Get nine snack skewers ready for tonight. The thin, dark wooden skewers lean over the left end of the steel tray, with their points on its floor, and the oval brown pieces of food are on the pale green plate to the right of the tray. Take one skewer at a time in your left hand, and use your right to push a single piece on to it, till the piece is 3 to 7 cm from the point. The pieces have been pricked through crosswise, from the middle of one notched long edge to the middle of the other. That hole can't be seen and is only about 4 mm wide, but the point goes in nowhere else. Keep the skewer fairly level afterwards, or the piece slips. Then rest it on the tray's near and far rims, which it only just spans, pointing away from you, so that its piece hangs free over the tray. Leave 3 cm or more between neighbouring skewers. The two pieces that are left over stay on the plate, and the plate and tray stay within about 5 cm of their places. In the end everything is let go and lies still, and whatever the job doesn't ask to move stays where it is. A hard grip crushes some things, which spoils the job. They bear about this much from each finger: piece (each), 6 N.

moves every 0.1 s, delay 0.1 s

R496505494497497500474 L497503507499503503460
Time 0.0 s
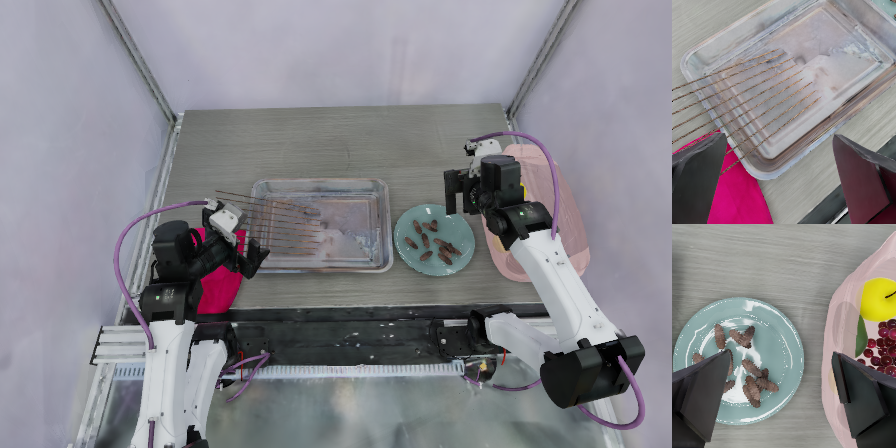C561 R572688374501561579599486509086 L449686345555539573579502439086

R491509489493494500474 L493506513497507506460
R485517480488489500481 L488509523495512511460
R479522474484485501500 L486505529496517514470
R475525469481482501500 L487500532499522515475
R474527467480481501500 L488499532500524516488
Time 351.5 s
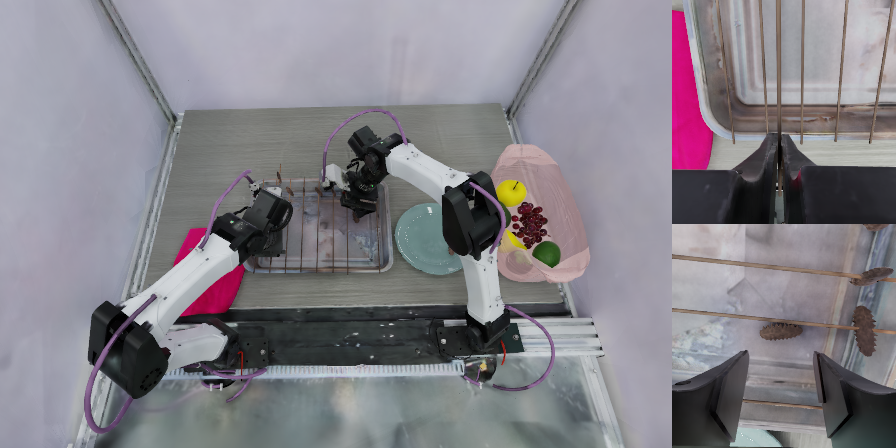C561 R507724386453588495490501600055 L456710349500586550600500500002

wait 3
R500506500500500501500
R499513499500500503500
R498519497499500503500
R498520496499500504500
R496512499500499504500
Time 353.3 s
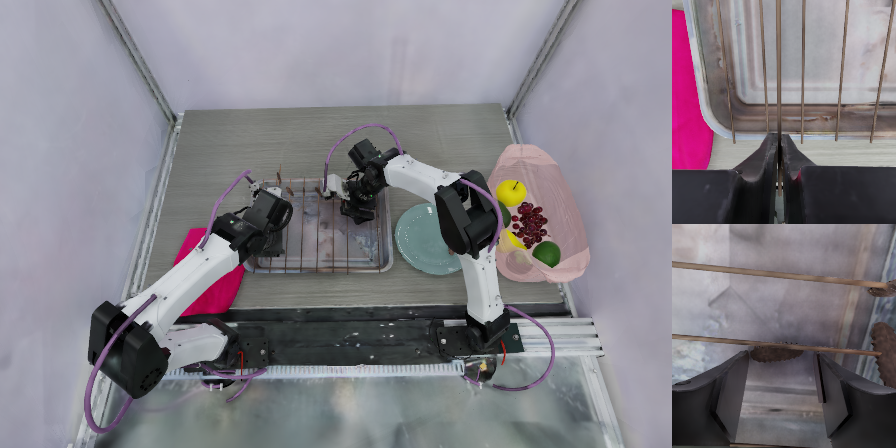C561 R506735386452588496491499600055 L456710349500587550600500500002

R497500497498500503500
R497499497498500503500
R498499496498500503500
R498499496
R499499497
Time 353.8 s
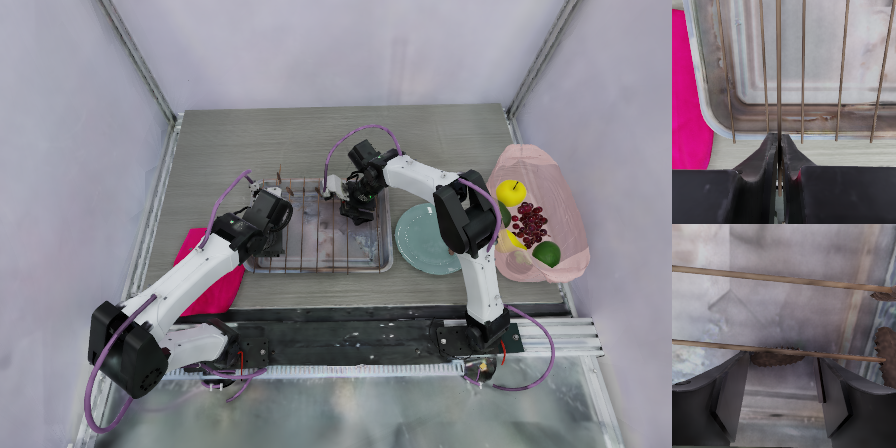C561 R506736386451587495491500600055 L456710349500587550600500500002

R499498498
R499498498
R498498498
R498498498
R498498498500499500489
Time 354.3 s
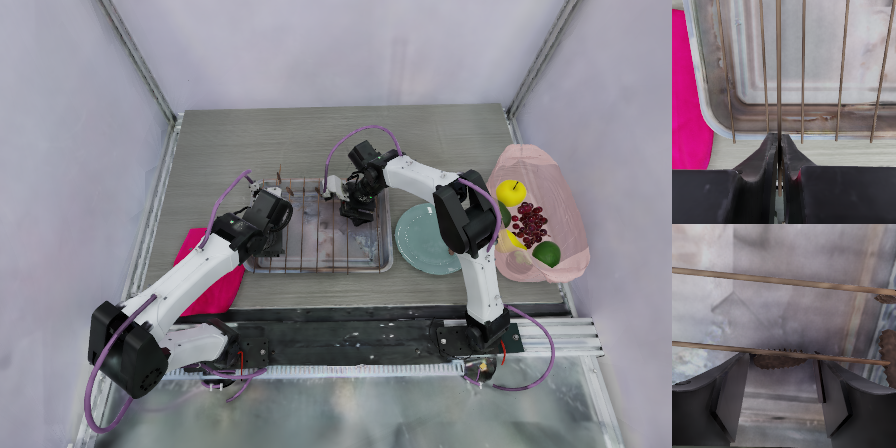C561 R505736385450586495491501600055 L456710349500587550600500500002

R500498499500500500489
R500498500501500499492
R501498501
R501498501
R501498501
R501498501
R501498501
R501498501
R501498501
R501498501
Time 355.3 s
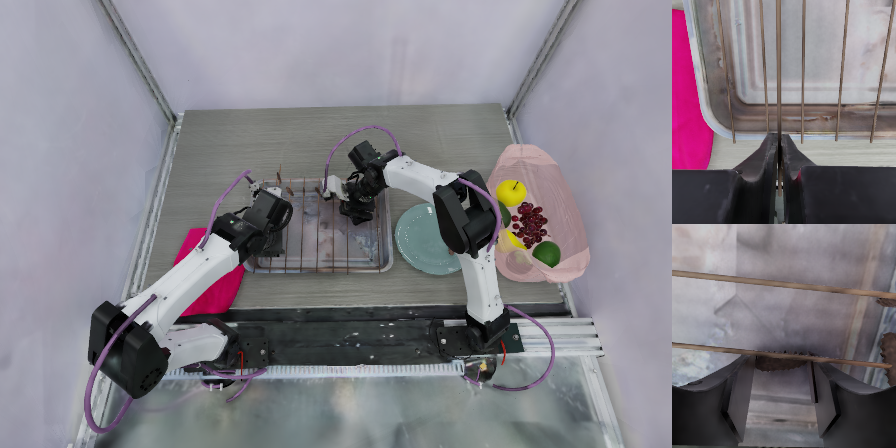C561 R505736385449586494490501600045 L456710349500587550600500500002

R501498501
R501498501
R501498501
R501498501
R501498501
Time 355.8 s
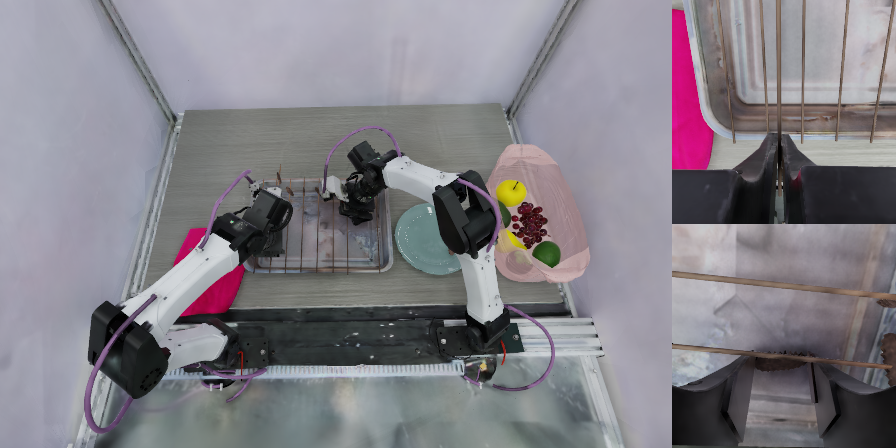C561 R505736385450587495490501600045 L456710349500587550600500500002

R501498501
R501498501
R501498501
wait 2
R499498501
R499498501
R499498501
R499498501
R499498501
R498498501
R498499501
R498499501
R499499502
hold
R500494501
R500488501
R501483501
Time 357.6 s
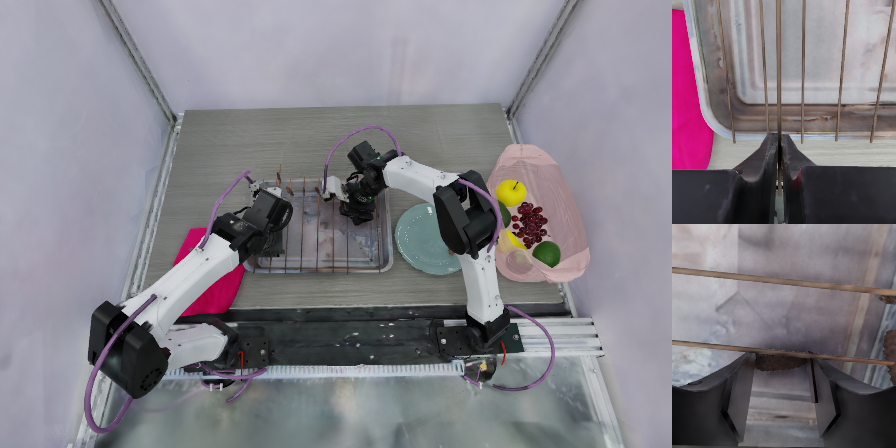C561 R505735384451587495490501600045 L456710349500587550600500500002

R502480501
R501484500
R502491499
R502497499
hold
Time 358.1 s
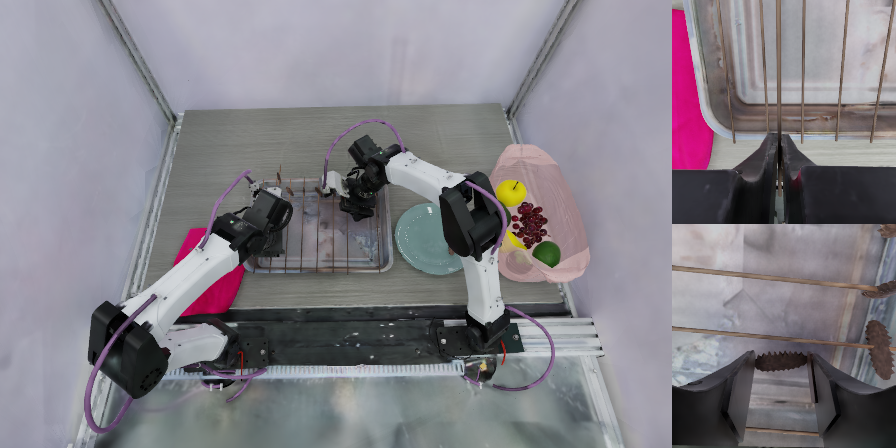C561 R505730385450587496490500600045 L456710349500587550600500500002

hold
hold
hold
hold
hold
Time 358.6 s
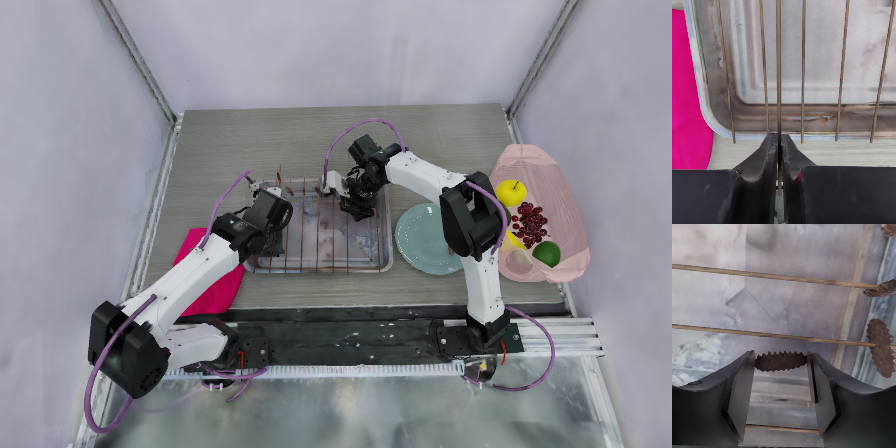C561 R505729384450587495490500600045 L456710349500587550600500500002

R501502500
R500502500
R500502500
R499502500
R499503500
R500496499
R502490499
R505481498
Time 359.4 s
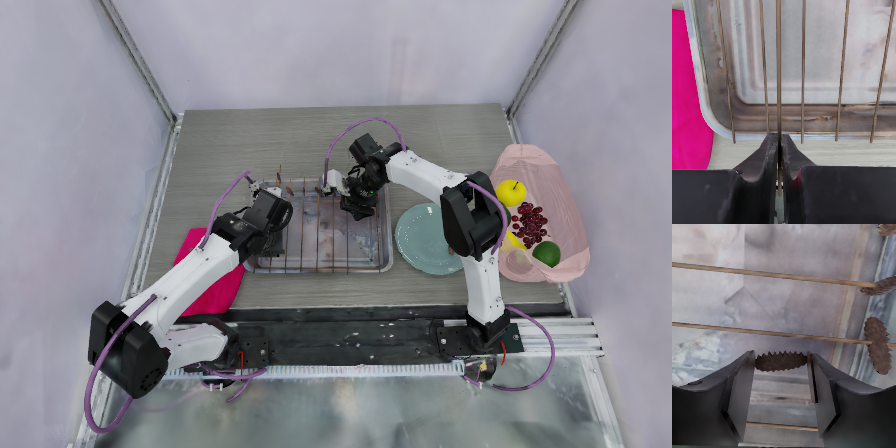C561 R506729385450587495490500600045 L456710349500587550600500500002

R507473498
R517472495
R526471491
R536477487
R544487483
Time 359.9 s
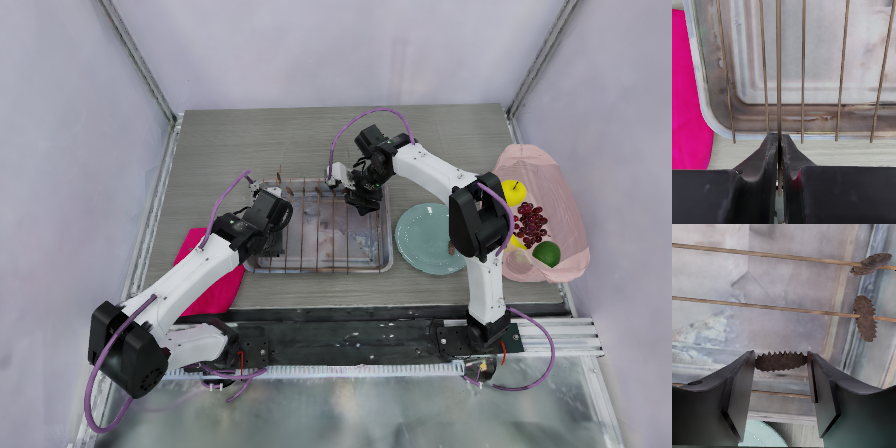C561 R510721385450586496491499600045 L456710349500587550600500500002

R543500479497499499500
R543506479497498498500
R543507479497498499500
R540505479498497499500
R542503479
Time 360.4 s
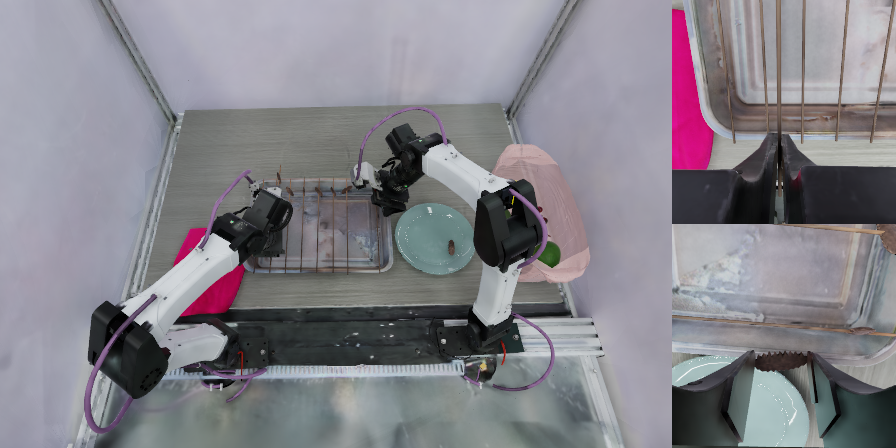C561 R526718382450586496492500600045 L456710349500587550600500500002

R542502480
R539504479498497500500
R541508477497497500500
R541511476497497500500
R532511477497497499500
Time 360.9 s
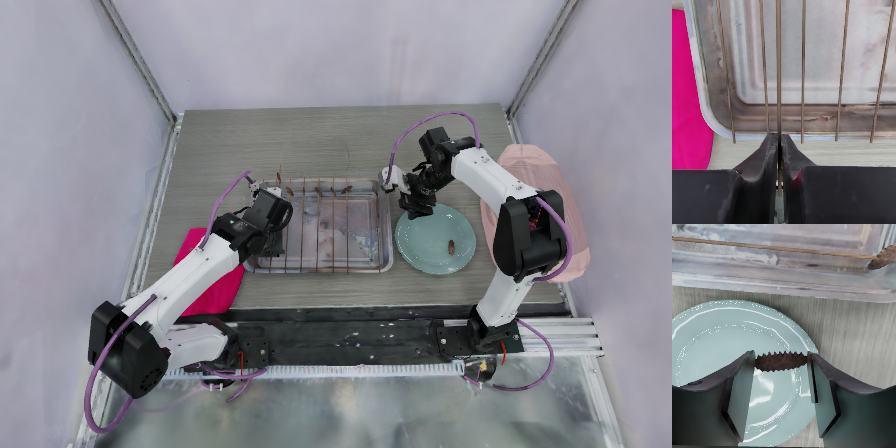C561 R543717379449586498492498600045 L456710349500587550600500500002

R526518479497497499500
R519524481497497500500
R514524483497497500500
R512525488
R508522492
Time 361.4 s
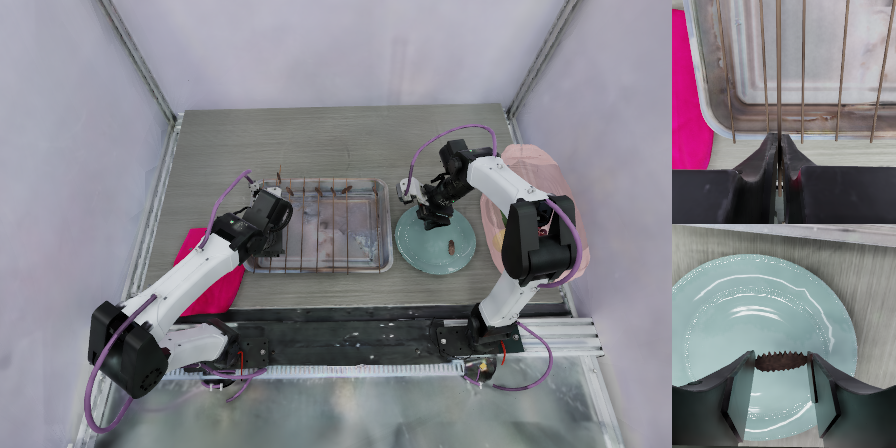C561 R553722374450586495491501600045 L456710349500587550600500500002

R506524492
R505522491
R503520493
R502519493
R502520491
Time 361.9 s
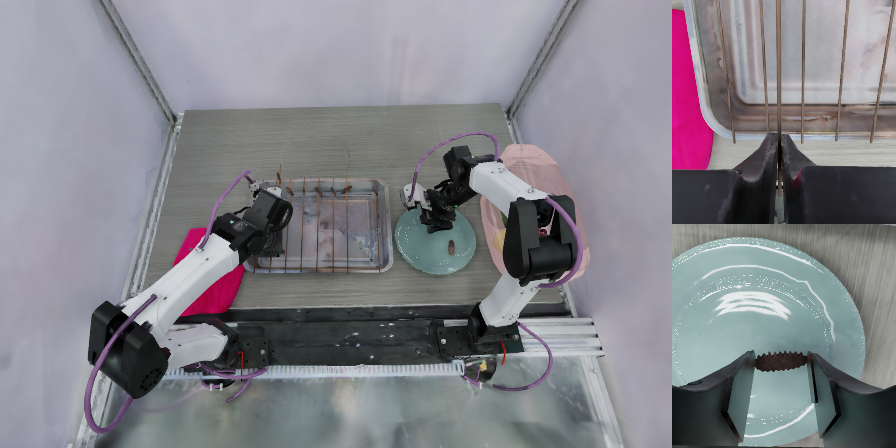C561 R555727374450586496490498599045 L456710349500587550600500500002

R502520491497500500500
R502522490496500500500
R501522490496500500500
R501520490495500500500
R501519489495500500500
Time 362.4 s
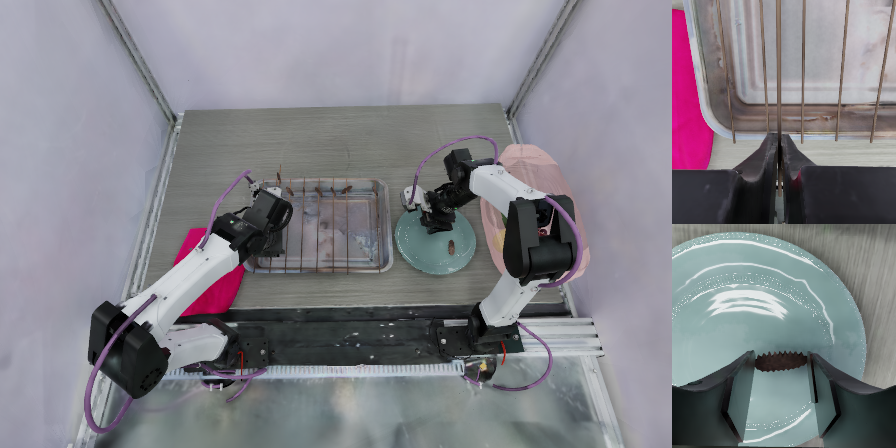C561 R555729374449586498490496599045 L456710349500587550600500500002

R501517489495500500500
R500516489495500500500
R500515488495500500500
R500515488494500500500
R501513489495500499500
